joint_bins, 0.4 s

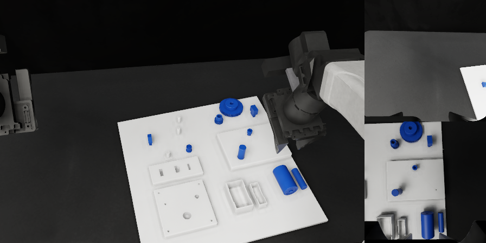R joints -3 86 71 -53 -2 -8, 304 -266 121, 37 2 -93, 9 -100 1, 43. L joints 1 73 72 -40 1 -1, 342 251 218, 74 -1 -67, 1 -100 2, 74. Camera -126 4 706, 67 -8 -74, -13 -99 0

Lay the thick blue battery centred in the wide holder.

127 140 122 131 128 123 148 128 128 128 128 128 128 254
